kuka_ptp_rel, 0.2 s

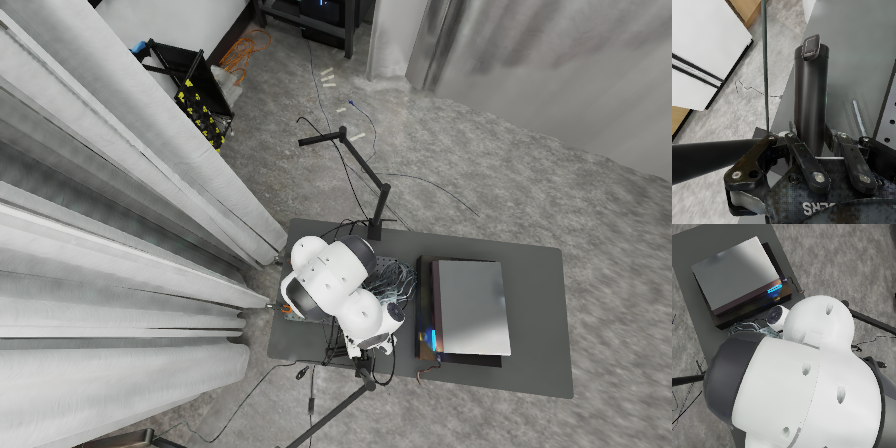R joints 129 -2 8 -172 -77 147 18, -221 -140 855, -41 33 -85, 90 30 -32, 40. Camera -161 -72 2228, 30 4 -95, 12 -99 0

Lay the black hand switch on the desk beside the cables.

PTP_REL {A1 0.06, A2 -0.36, A3 0.28, A4 -0.08, A5 0.58, A6 -0.19, A7 -0.43}
GRIP(0.0)
